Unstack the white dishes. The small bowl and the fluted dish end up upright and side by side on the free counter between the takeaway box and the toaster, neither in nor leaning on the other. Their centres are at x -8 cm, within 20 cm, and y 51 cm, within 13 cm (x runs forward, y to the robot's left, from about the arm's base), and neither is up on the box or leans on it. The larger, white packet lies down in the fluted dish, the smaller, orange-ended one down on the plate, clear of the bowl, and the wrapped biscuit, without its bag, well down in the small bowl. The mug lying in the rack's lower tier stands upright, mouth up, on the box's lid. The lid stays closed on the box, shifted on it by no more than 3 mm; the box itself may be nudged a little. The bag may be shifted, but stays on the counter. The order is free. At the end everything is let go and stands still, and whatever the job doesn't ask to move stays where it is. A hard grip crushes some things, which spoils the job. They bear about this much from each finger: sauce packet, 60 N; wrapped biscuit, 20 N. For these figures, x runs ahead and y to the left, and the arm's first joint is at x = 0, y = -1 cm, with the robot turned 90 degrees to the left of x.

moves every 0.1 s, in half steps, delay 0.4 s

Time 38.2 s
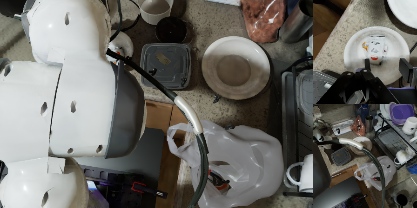C573 R462728371505600495458506590051e472595278

R494506513507502501500
R498506514508502499500
R501506511506502500500
R501506508
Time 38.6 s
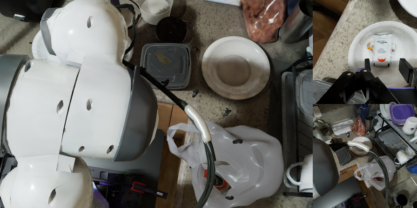C573 R464735369500600497462503592051e475596279

R499506504
R497506503
R499504502
hold
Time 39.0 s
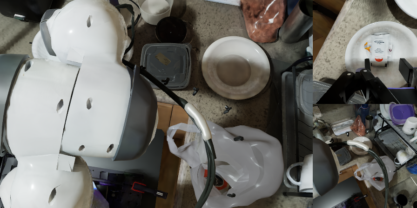C573 R464735370500600499462501593051e476596279

hold
hold
hold
R502522501504500501500
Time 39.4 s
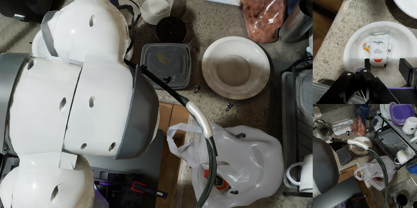C573 R464736370500600499463501593051e476597280

R504546501509500502500
R504576498512502505500
R501596496510502506500
R498590496508500507500
R494576498503500505500
R495554503
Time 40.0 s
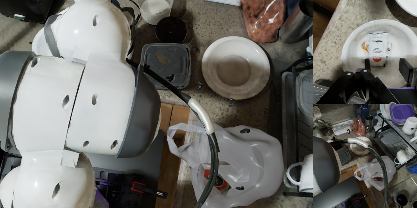C573 R465740371500600503463497593051e478599282

R496536507
R500518513
R504508514
R505502512
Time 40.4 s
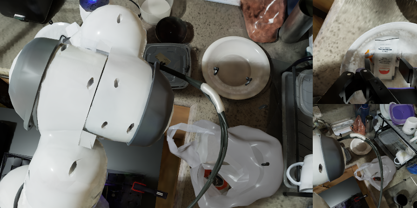C573 R464753369497600506463493592051e481604287

R505502512
R504500511
R504502511
R503502508
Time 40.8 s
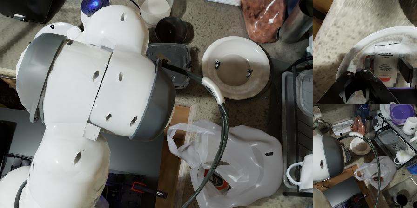C573 R464755369497600506463493592051e482605289

R503502505
hold
hold
hold
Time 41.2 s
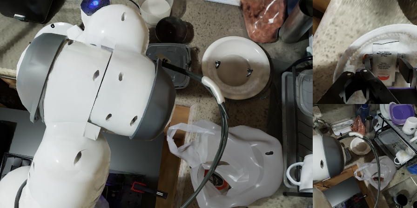C573 R464755370497600507463493593051e482606289

hold
hold
hold
hold
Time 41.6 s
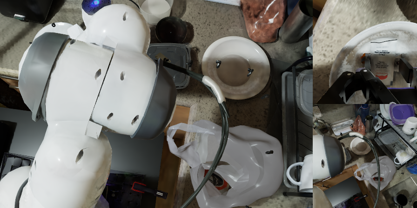C573 R464755371497600507463492593051e482606290

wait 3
R500500497498500499460
R500500497498500499460
R500500497498500499460
R500498500500500500463
R500498500500500500465
R500498500500500500466
R500498500500500500466
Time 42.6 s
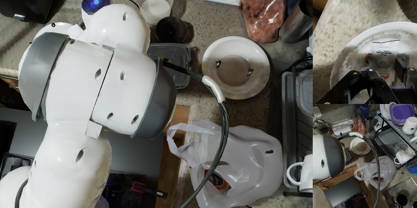C573 R464755371497600506463493593036e482606290

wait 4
R498470499
R497444500
R486402501500498500490
R482372500500494500490
R440382499498470499490
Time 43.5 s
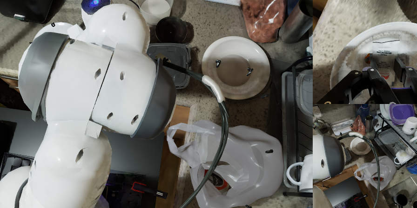C573 R464755371497600506463493593034e482605289

R403408496497448495490
R364452496494428495490
R341482500493418496490
R338508511493416496490
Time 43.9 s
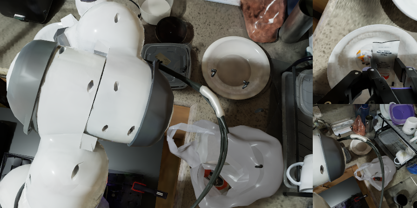C573 R460741374497600506461493592034e479601285

R339524525494414498490
R372558529494430500490
R404584528493448505490
R448598527495468506490
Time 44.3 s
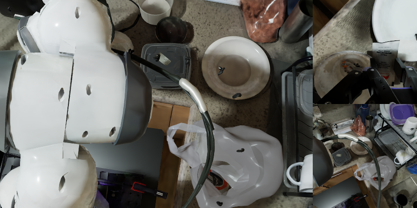C573 R441735373500600503434498575034e473598284

R475600523496480507490
R490584521498488506490
R490568521501492508490
R489550519503494508490
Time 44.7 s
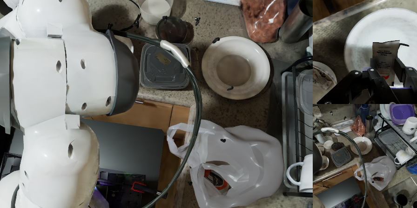C573 R421742375503600501413502549034e470605294

R486538519503496508490e495526524
R486526517505496507490
R486516517505496507490
R485510514505496507490
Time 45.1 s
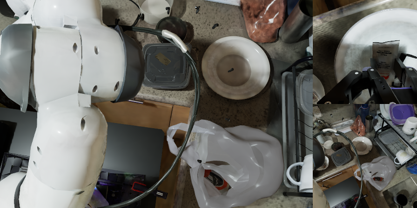C573 R421752375503600498411504546034e471612301

R487506512505498507490
R490508512503498508490
R490508512503498508490
R491508508502498507490
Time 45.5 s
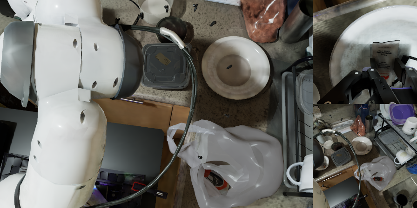C573 R421755375503600498411504545034e471614303

R493506505
R493504502
R496500502
hold
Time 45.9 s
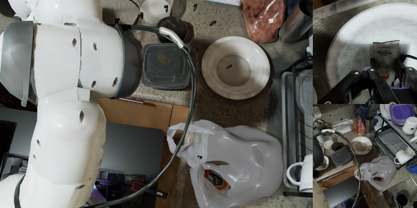C573 R420755377501600500411501545034e470614303

hold
hold
hold
hold
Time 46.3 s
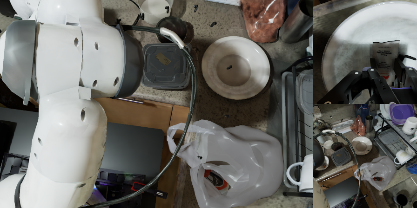C573 R420756377500600500410500544034e471615303

hold
R501498498501500498516
R501498498501500498516
R501498498501500498516
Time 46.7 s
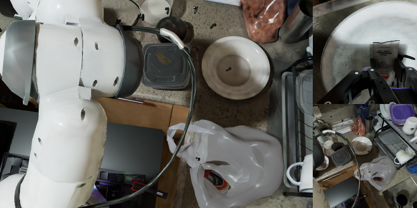C573 R420756377500600500410500544034e471615303

R501498498501500498509
hold
hold
R504498498
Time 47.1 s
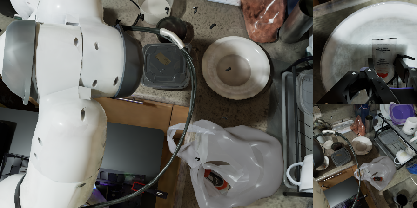C573 R419756377499600500410500544050e471615303

R504498498
R504498498
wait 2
R507472498501496498500
R511448496500492500500
R519406493500484500500
R529374485497478500500
R565364474494464498500
R597368464495454496500
